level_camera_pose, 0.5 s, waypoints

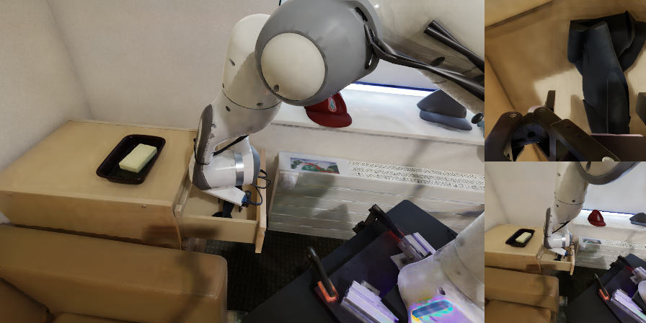R -5 682 547, 0 100 0, -91 0 42, 81. Camera 525, 4 65 76, 100 -6 0
R499671387500600500409500542081

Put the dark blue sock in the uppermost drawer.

R499670386500600500410500543081
